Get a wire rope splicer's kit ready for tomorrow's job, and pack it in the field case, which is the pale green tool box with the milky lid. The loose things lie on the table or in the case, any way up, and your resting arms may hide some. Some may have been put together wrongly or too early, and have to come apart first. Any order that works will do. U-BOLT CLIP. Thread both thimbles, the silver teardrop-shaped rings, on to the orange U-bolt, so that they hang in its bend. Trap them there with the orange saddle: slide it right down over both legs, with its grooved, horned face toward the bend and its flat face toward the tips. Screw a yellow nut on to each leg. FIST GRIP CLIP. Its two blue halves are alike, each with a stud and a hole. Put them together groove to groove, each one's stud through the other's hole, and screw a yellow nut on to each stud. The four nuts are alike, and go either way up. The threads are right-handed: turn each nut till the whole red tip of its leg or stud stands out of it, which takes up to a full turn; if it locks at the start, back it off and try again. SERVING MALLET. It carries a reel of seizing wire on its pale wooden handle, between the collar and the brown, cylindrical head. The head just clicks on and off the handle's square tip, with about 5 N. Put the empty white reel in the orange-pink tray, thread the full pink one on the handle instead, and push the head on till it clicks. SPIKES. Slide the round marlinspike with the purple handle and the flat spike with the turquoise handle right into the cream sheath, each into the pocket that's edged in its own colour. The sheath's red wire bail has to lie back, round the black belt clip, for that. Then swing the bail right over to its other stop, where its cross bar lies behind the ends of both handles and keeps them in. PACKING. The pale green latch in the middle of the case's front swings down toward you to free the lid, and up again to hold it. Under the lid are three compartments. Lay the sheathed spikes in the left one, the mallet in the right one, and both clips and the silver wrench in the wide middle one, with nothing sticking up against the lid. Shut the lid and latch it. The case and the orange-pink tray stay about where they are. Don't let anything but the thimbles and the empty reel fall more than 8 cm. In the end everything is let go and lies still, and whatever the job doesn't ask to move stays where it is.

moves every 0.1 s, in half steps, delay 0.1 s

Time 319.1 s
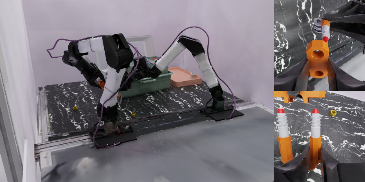C522 R466619546410520462458475587017 L457607533539570559575438523030

L512490505505504497490
L510492502
L507494501
L502496499
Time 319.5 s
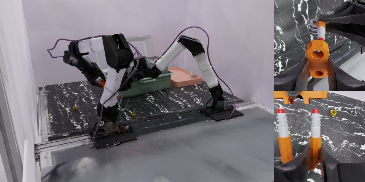C522 R466619546410520462458475587017 L458606534541568561575437521030

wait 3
L503504505
L506508511
L510510510
L510514510500500500490
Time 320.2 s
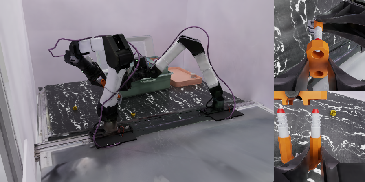C522 R466619546410520462458475587017 L460606535542568560575436519030

L506512506
L502510504
L496506502
L498506501
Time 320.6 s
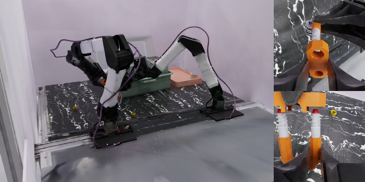C522 R466619546410520462458475587017 L461607535543568560575436519030

L496504502
L496506502
L498504501
L498504501
L498506505
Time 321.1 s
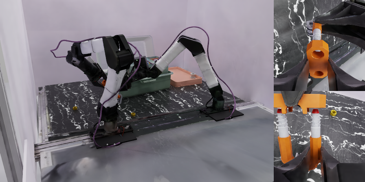C522 R466619546410520462458475587017 L461608535542568560575436519030

L499510512501498502490
L499516512497498499490
L498518510
L493506513
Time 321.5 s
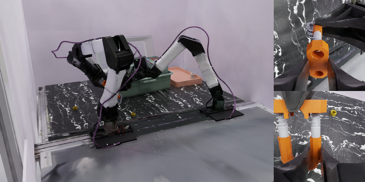C522 R466619546410520462458475587017 L461609536542567561574436520030

L489498517
L498496510
L506492503499500503490
R500496500 L510492497
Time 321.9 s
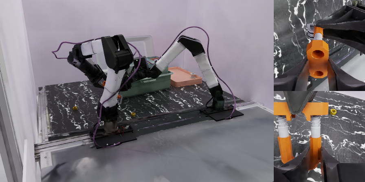C522 R467620546410521463458475588017 L461610537542568560574436521030

R500494500 L511496492
R500496500 L503502489
L498508488500498496490
L492514493496498493490
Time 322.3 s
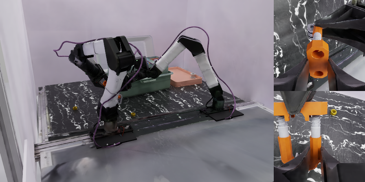C522 R467619546410521463458475587017 L462610537540568561576438519030

L488518499496498493490
L490510510497502495490
L492500520
R497494499 L495492521
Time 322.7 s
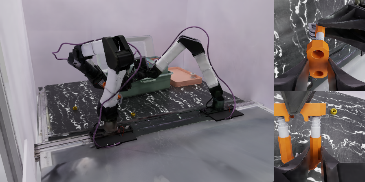C522 R467620546410522463458476588017 L461611537542568560573435522030

R497492499 L496484522503502505490
R497490499 L501484515506502506490
R497492499 L506484508506500506490
R498494496 L509488500505500504490
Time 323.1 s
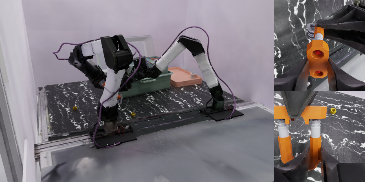C522 R466619546409521463459475588017 L462611538542568560574436521030

R498496496 L510494493
L506504490
L499510489500498496490
L490512498
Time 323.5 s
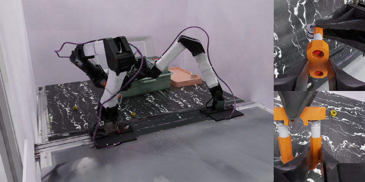C522 R467619545410520461457475587017 L463611537541568561575437520030

L485512506497498495490
R498502505 L492504511
R498500505 L501498515500504500490
R497496504 L502496508
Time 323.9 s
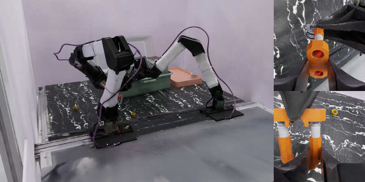C522 R467619545410521462457476587017 L463612537543567560573435522030

R496496502 L504496503503504505490
R498496501 L502496499
R498496501
hold
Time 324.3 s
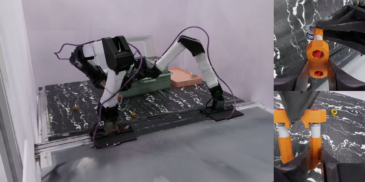C522 R467619546410520462458475587017 L463611538542568561574436520030

hold
hold
L506512506498500501490
L509526513498496501490
L514532513
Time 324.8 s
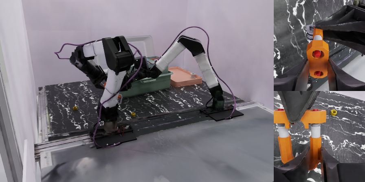C522 R467619546410520462458475587017 L464613538542568560575436519030

L513530511497496499490
L506518508
R497496504 L505514504
R497496504 L503510501
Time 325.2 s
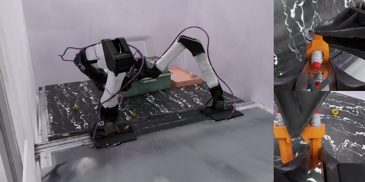C522 R467619545410521462457476587017 L466616540542567561574436519030

R499496503 L500508500
R497496504 L498502501497500499507
R497496504 L497496504500502500500
R499496503 L497496504500502500514
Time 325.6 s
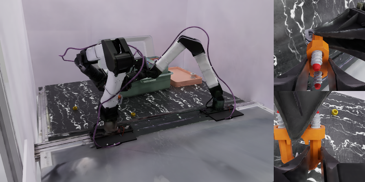C522 R467620545410521462457476587017 L466616540542567561574436519030

R499496503 L497496504500502500513
R499496503 L497496504500500500511
L495496503
L495496503
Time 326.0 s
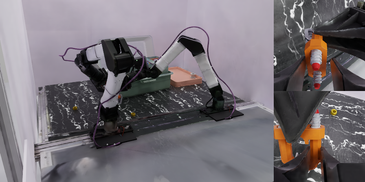C522 R466619546410521462458475587017 L466616540542567561574436519043

L495496503
L496496505
L496496505
L491484482498502496500
L486472460494504494500
L479460448494504494500
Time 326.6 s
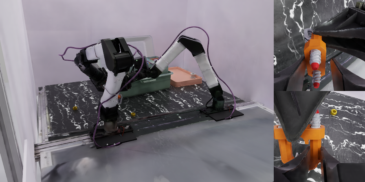C522 R466619546410521462458475587017 L465614539543567560574436520043

L479456443495504496500
L474464443494502497500
L466470444488498499500
L436492448477480503500
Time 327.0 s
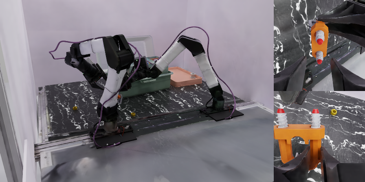C522 R466619546410521462458475587017 L457607533541568561573436523043

L410510450467466506500
L368544452448448517500
L335566454431434523500
R503470514502502504490 L336582490420440533500
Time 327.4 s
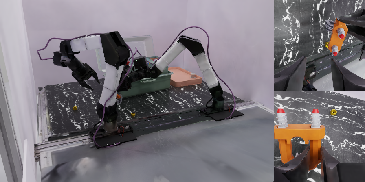C522 R466619546410521462458475587017 L442609528527579555568444547043

R507440530503506505490 L342586523418448541500
R515454546506512506490 L363584562423460552500
R523468560508516507490 L379578587432466556500
R522490554508514507490 L395572576448466555500
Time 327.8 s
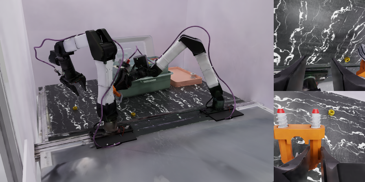C522 R467615549408519465461473588017 L424621538507596526567476570043

R522520538505512502490 L408564560461468550500
R518530517504508498490 L432550525477472537500
R514524506 L449536502485480528500
R510516506 L462518493493486522500
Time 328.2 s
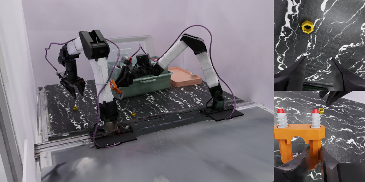C522 R468615553407517469465471589017 L417630547492599513563495577043

R509516504 L474512489493490517500
R511520503 L483512484493492513500
R511520503502502495490 L486510482492492511500
R511518503502502495490 L489510483491492509500
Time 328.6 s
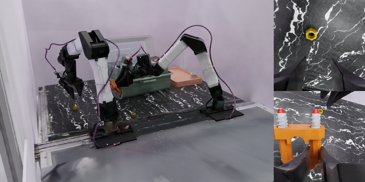C522 R469615554406517470466470589017 L416631548488598514562497578043

R508512502 L489508483491492509500
R505506502 L490506485493494508500
L492504489495496507500
L494500494
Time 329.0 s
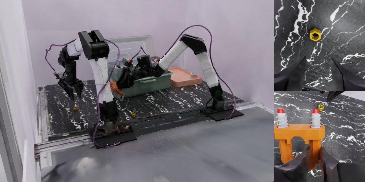C522 R470617554406519470466470589017 L415633546485598510560501580043

L497496499
L498494501
L501494502
L501494502
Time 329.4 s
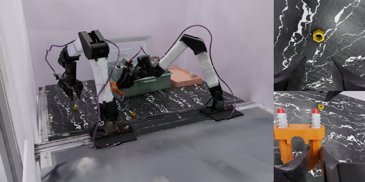C522 R470617554406519470466470589017 L414633545484598509560503580043

L501494502
R500496500 L501494502
R500494500 L501496502
R500494500 L501496502
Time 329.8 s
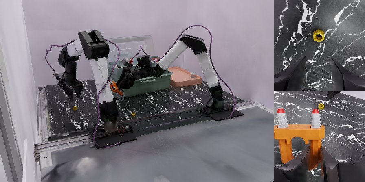C522 R470618554406519470466471589017 L414632545483598509559503580043

R500494500
R498496501
hold
hold
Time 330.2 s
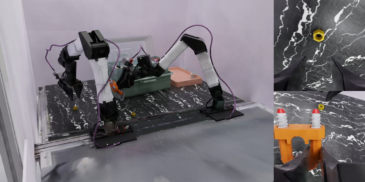C522 R470617554406519470466470589017 L414632546483598509559503580043

hold
L492516506504502500500
L482534512507504501500
L479554511505504502500
L480570506
L485578501
L490580498497502495500
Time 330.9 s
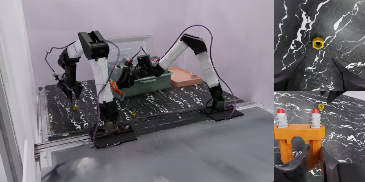C522 R470617554406519470466470589017 L412638547481597512560502580043

L494568497496500493500
L495556496497500495500
L501542497497500495500
L506534499497502495500
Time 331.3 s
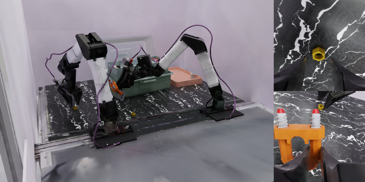C522 R470617554406519470466470589017 L412643547482598511560502580043

L506528499496502493500
L506528499496502493500
L507528496496502493500
L507526496496502493500
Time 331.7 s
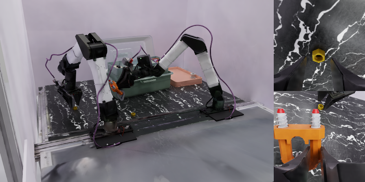C522 R470617554406519470466470589017 L411644547482598511560502580043

L507526496496502493500
L508526498496502493500
L505524497497502495460
L504516498498500496460
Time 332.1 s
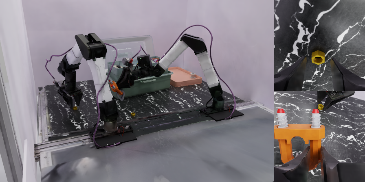C522 R470617554406519470466470589017 L412646547483598510560502580036

L502506499499500498471
L502504499500500500480
L502504499500500500480
L502504499500500500480
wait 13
R497476511504504503490 L508466498501496497490
R492450520509508504490 L513428500502492495490
R494404535517514511490 L550392512506478481490
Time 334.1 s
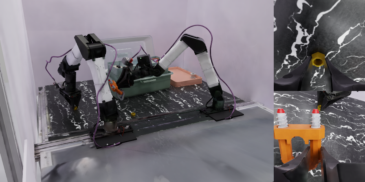C522 R469616555406519471466469589017 L413646546485598509560501580022

R497364549525520516490 L578358531510464472490
R505322565533528528490 L599336542515450465490
R509292577541536539490 L616332543513440457490
R522298593548546547490 L623336535512434450490
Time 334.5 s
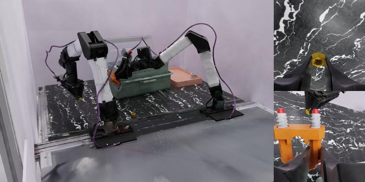C522 R467596562402511483480455587017 L422628553496599514545489588022

R534320602552554551490 L621340531510430447490
R556376618555564552490 L621340528510430447490
R573416629558574553490 L620336529510430447490
R581472613548570543490 L618334530510430447490
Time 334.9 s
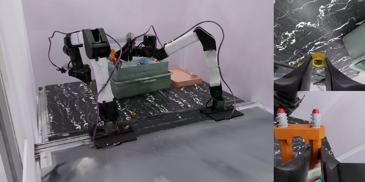C522 R471575577401487508514434573017 L435609560513597522513477596022

R579504594538562534490 L616332531512430446490
R563498564528546528490 L611338529510432447490
R548498543520532521490 L607344527510434447490
R529504525513520511490 L600350526509438450490
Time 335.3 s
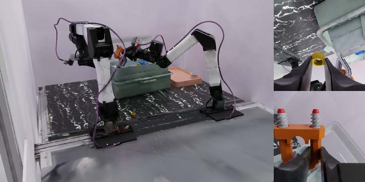C522 R480574588408471528540427556017 L449590567525591533479471594022

R521510514507512505490 L595354526511440453490
R514518509504508503490 L586384525511450460490
R510528506 L576414523507460467490
R507534505500504496490 L551452518504472478490
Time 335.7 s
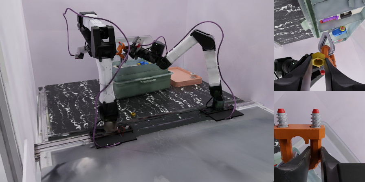C522 R482571589411466530545427551017 L461577571531585542457473586022

R506538503499504494490 L529480516501482486490
R505536504498504492490 L514490509502488492490
R501524502 L508484502504492495490
R498512501 L508476498505494497490
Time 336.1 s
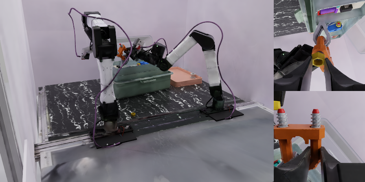C522 R483574590411467532545426551017 L465576574533584543447478582022

R498504496 L509472495508496498490
R498502496 L510474493506498499490
L510474493506498499490
L510476490
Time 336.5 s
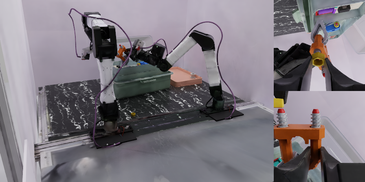C522 R483575590411468532545426550017 L465576575533583545446478581022

L507478492
L504486495
L502494499
hold
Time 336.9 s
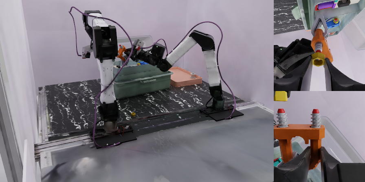C522 R483575590411468532545426550017 L466573574533582547446476580022

hold
hold
hold
hold
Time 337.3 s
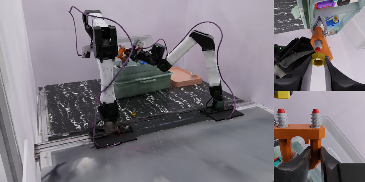C522 R483575590411469532544426551017 L466572574533582547446475580022

L500504500
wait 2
L505504509503502496490
L508506516507504492490
L510510515506504490490
L508518516504504491490
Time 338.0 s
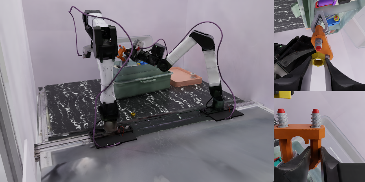C522 R483575590411469532544426551017 L467572574536580548446476581022

L503518510
L499516507500500500490
L497512504
L497510504
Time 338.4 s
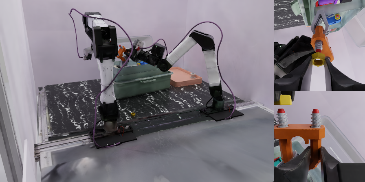C522 R483575590411469532544426551017 L467574575538579548446477581022

L497510504
L497510504
L497512504
L496510502
L498512508501498502490
L499508514
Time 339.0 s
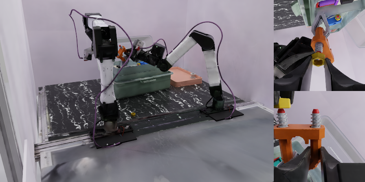C522 R483575590411469532544426551017 L467575575538579548446477581022

L502510517
L504510516
L506514515
L507516512502500504490
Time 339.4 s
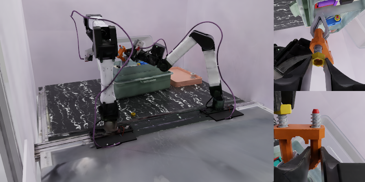C522 R483576591411469533545426550017 L468576577538579548446476581022

R499496498 L505512509507508510490
R500494496 L504510503513516516490
R498488492501496506490 L503502501526536532490
R500486491501496506490 L501498502540552545490
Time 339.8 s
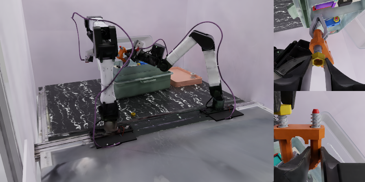C522 R483577592411471535544425550017 L468578579537578550450471582022

R500486491501496506490 L503496505556574563490
R500486491501496506490 L504494507570590576490
R498486492501496506490 L505492509576600584490
R500486491501496506490 L505490509580604587490
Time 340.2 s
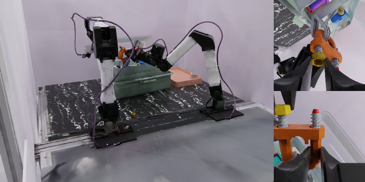C522 R483577592411471535544425550017 L468577579533575558492441581022

R498488492501496506490 L507490510580604587490
R498494496 L508490507582604586490
R498494496 L508492507583604587490
R498494496 L510492506583604587490
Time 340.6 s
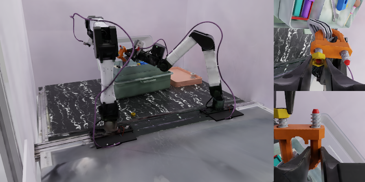C522 R483576592411469534544425550017 L469576581536565567548426547022

R498496496 L511494503581604588490
R498496496 L513496502580604587490
R498496496 L514494501580606587490
R498498496 L515492499580606587490
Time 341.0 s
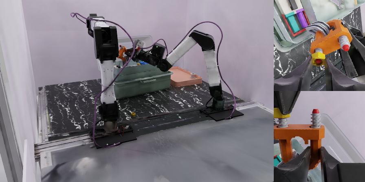C522 R483576592411469533545426550017 L470575581544556570583446491022

R498498496 L514494497580606587490
R500494496 L516490496581606584490
R501494497 L514498497578606583490
R499496498 L512508498575604582490
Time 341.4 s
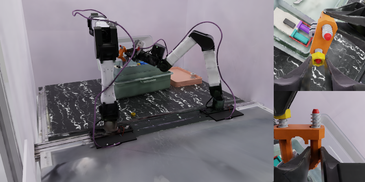C522 R483575592411468533546426550017 L472574580556551565579492439022

L511512499574602580490
L511516499571600578490
L509516500563590568490
L506516499555580561490
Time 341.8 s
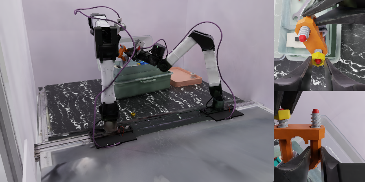C522 R483575592411467533546427550017 L473574579564553556539540417022

L504514503540560545490
L503512505525540530490
L503510501513522516490
L502510495505510509490
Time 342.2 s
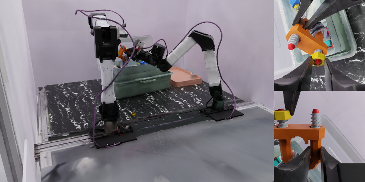C522 R483575592411467533546427550017 L473574578566556550512558420022

L503508496502506504490
L503510496
L503508496
L503508496
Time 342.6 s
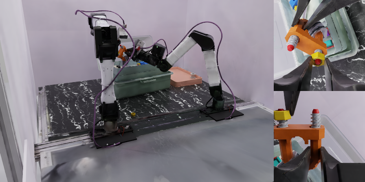C522 R483575592411468533545426550017 L473575578566556550511559420022

L503506496
L503506496
L503506496
L503504496
